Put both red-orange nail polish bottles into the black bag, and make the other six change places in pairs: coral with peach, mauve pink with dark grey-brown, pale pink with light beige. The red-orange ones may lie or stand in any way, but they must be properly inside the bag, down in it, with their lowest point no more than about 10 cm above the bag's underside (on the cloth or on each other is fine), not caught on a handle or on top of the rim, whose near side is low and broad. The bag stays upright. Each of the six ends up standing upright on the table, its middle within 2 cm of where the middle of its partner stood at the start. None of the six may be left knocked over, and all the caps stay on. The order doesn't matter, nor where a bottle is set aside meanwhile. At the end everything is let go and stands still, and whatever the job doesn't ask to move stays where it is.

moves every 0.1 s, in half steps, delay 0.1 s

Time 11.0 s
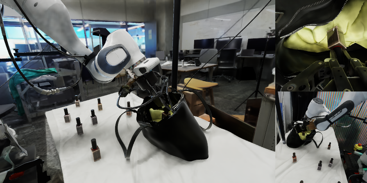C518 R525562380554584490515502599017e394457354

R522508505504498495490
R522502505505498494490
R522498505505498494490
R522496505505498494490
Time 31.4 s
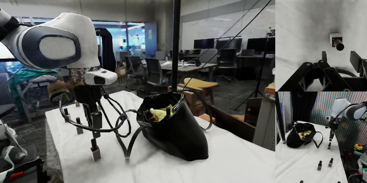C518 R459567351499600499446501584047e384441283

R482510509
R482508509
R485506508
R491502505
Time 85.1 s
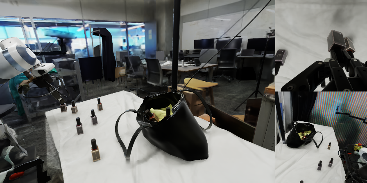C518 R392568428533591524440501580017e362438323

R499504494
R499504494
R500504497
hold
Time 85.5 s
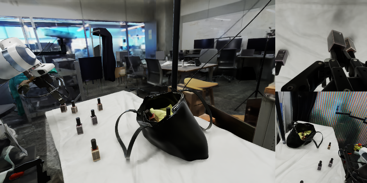C518 R392569427533591524440501580017e362438323

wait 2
R491498514502498501490
R482494524
R469490550502492501490
R455486572502488501490
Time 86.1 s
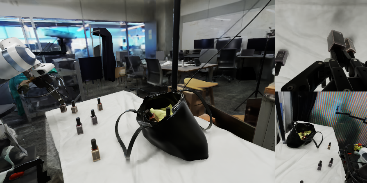C518 R391568428533591524440501580017e362438323

R453486591499486502490
R455488603500486503490
R470496613499486504490
R485504618499486507490
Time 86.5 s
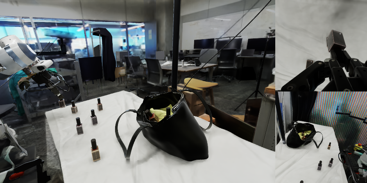C518 R385565438533590527433502574017e367439327

R502518619499486507490
R516530618501486508490
R526538618499486507490
R531548612499486507490
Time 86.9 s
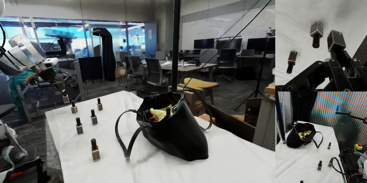C518 R385564452531590530427502568017e380443336

R529550605498486506490
R524544587499490504490
R519546571499492504490
R515544557
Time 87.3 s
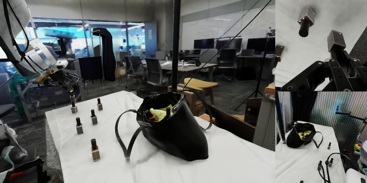C518 R389570463527591531423501564017e391450345

R514542548
R512534539
R510532532
R508530525
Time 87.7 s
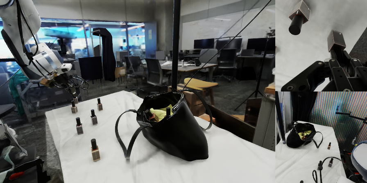C518 R390574467525592531422500562017e395455349

R509528520
R507528519
R507522519
R507522519
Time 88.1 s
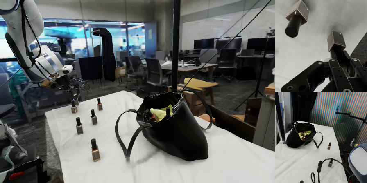C518 R391577468525592531421501561017e397457352

R506524518
R507520516
R507518516
R507512516
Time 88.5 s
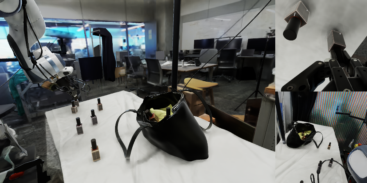C518 R391579468525592530421501561017e397458353

R506510518
R506508518
R506508518
R504510514
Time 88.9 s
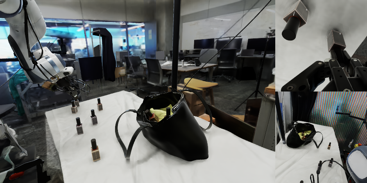C518 R391580469525592531421501561017e398459353

R504508508
R502506504
hold
hold
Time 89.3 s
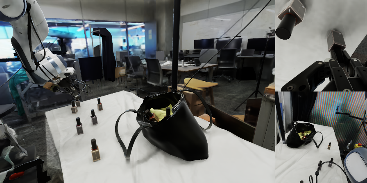C518 R391581471525591532422500562017e399460354

hold
R500500497
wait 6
R500500497500498500530
R500500497500498500530
